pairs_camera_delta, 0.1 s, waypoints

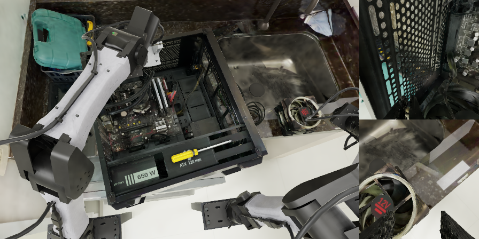R 501 -12 659, 27 -26 93, 83 55 -9, 43. L -174 -178 647, -40 -20 90, 19 94 29, 6. Camera 739, 8 -36 -93

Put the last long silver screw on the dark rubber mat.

R: position x=+0 y=-1 z=-1 rotation rx=+0.1 ry=-0.1 rz=+0.5 grip=+1 | L: position x=-5 y=-10 z=-51 rotation rx=-3.4 ry=-1.1 rz=-2.0 grip=-4
